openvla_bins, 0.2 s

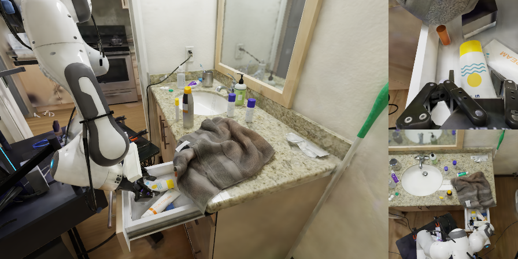R -149 217 716, 62 37 69, 33 67 -66, 61. Camera 461, 0 -86 -52

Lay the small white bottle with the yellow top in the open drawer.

123 121 121 128 128 128 175
